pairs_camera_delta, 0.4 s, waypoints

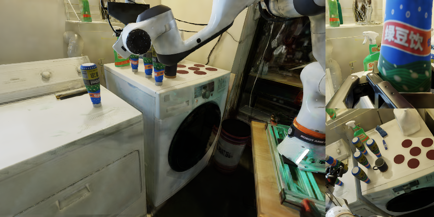R -143 -356 728, -22 -50 84, 97 -6 22, 66. Camera 308, 4 -87 -49

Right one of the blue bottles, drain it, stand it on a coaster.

position x=+19 y=+1 z=+1 rotation rx=-0.8 ry=+2.1 rz=-0.6 grip=-40
